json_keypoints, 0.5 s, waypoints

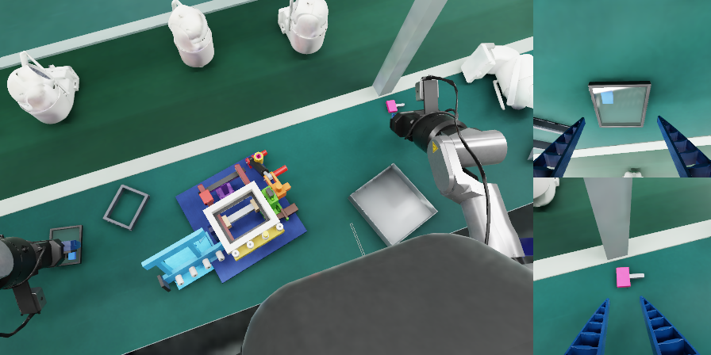R 466 -459 49, 68 -14 -72, -20 -98 0, 37. L 420 437 42, 25 -6 -97, 20 98 0, 91. Camera 144 23 878, 31 -11 -94, -33 -95 0
{"right": {"points": [384.8, -441.6, 135.4, 472.1, -430.7, 48.9, 460.6, -486.7, 49.1]}, "left": {"points": [389.3, 443.5, 157.7, 430.6, 491.2, 41.5, 408.7, 382.4, 42.1]}}

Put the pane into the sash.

{"right": {"points": [384.7, -441.6, 135.2, 472.1, -430.4, 48.7, 460.3, -487.1, 48.8]}, "left": {"points": [395.5, 441.2, 130.8, 437.0, 489.1, 14.6, 414.8, 379.6, 15.2]}}
